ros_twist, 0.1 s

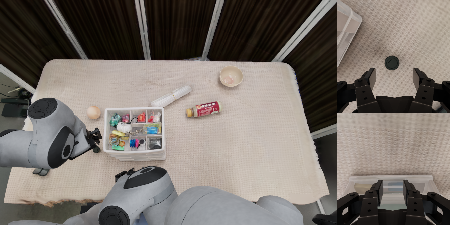R 193 100 101, 37 3 -93, -3 100 2, 30. L 293 304 97, -9 3 -100, -54 84 7, 54. Camera 144 -26 842, 37 1 -93, 1 -100 -1

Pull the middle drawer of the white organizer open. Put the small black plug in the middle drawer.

right_twist: {linear: {x: 0.054, y: 0.002, z: -0.030}, angular: {x: 0.00, y: 0.00, z: 0.00}}
right_gripper: {position: 0.030}
left_twist: {linear: {x: -0.003, y: -0.004, z: -0.071}, angular: {x: 0.00, y: 0.00, z: 0.00}}
left_gripper: {position: 0.054}
